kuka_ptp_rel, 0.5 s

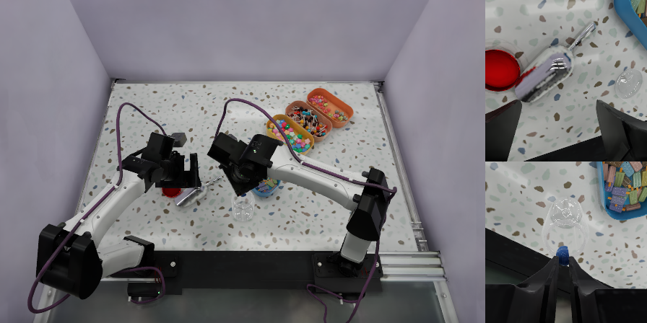R joints 62 101 96 -67 10 29, 179 13 181, 28 18 -94, 52 -85 -1, 11. L joints -19 66 45 -38 7 -18, 232 188 111, 42 -29 -86, -11 -96 27, 86. Camera -170 11 974, 48 0 -88, 0 -100 0

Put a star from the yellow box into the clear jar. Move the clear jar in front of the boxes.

R: PTP_REL {A1 0.19, A2 -1.29, A3 -4.74, A4 3.87, A5 0.69, A6 0.35}
R: GRIP(0.0)
L: PTP_REL {A1 5.22, A2 6.95, A3 2.74, A4 -1.48, A5 -2.61, A6 -7.14}
L: GRIP(86.6)
